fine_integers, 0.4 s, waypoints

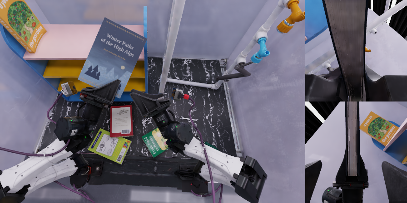R 225 17 438, 66 51 55, 59 11 -80, 96. L 249 83 466, 78 -34 52, -58 -11 80, 17. Camera -28 -41 903, 44 0 -90, 4 -100 2
22517,1653,43762,-9893,3237,-10800,9595,24926,8254,46568,10265,4424,13589,1722

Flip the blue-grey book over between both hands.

25729,2575,46215,-10017,3225,-10675,8762,24932,8317,46595,10218,4457,13677,0
